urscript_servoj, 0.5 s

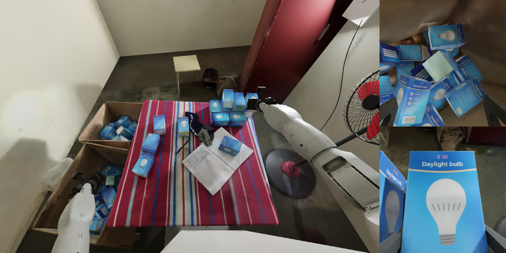R joints -38 -36 46 60 -65 -29 -19, 798 -351 119, 70 -5 -71, -7 -100 0, 66. L joints -20 21 21 -80 61 31 -24, 357 616 -68, 43 29 -86, 78 -60 18, 89. Torso joints -161. Base. Head 0 57. Camera 160 62 830, 55 0 -84, 0 -100 0
servoj([-0.6564, -0.6221, 0.8102, 1.0512, -1.1431, -0.5056, -0.3371]) # right
rq_move(69) # right
servoj([-0.3520, 0.3648, 0.3725, -1.3891, 1.0718, 0.5443, -0.4209]) # left
rq_move(2) # left
set_torso([-0.161])
set_base([0.000, 0.000, 0.0000])
set_head([0.0000, 0.9957])

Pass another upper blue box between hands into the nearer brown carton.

servoj([-0.6533, -0.6406, 0.7939, 1.1180, -1.1698, -0.5598, -0.3796]) # right
rq_move(78) # right
servoj([-0.3949, 0.3648, 0.3955, -1.5021, 1.0718, 0.5320, -0.4215]) # left
rq_move(0) # left
set_base([0.000, 0.000, -0.0005])
set_head([0.0000, 0.9969])
